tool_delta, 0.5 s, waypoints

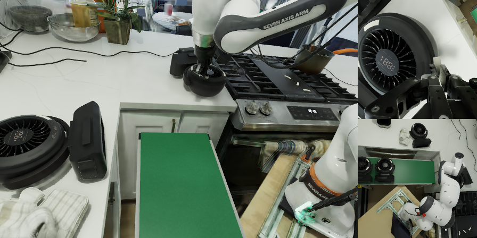R 152 341 708, 21 91 36, -42 42 -81, 11. Camera 486, 10 63 77, 99 -15 0

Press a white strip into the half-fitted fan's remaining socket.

R492484509503497498489
